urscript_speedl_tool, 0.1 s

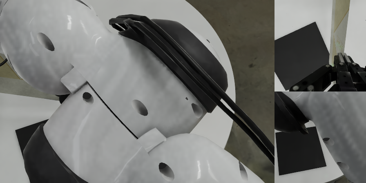R -241 797 625, -11 99 -4, 4 4 100, 4. Camera 1032, 0 84 55, 100 0 0

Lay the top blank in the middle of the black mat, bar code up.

speedl(in_tool([-0.084, -0.019, 0.014, 0.44, 0.56, 1.40]), a=5)
rq_move(255)
